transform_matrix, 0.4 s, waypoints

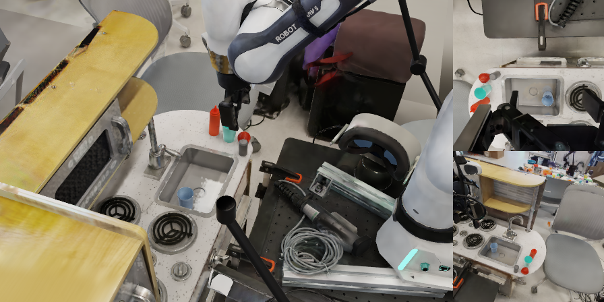R 430 -99 336, -9 -14 -99, -3 99 -14, 82. Camera 174 659 1043, 25 -65 -72, -93 -36 0
matrix: -0.996 -0.031 -0.086 0.430 -0.018 0.990 -0.139 -0.099 0.089 -0.137 -0.987 0.336; gripper: 0.082

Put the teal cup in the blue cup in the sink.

matrix: -0.991 0.132 -0.031 0.488 0.134 0.988 -0.077 -0.213 0.021 -0.081 -0.997 0.249
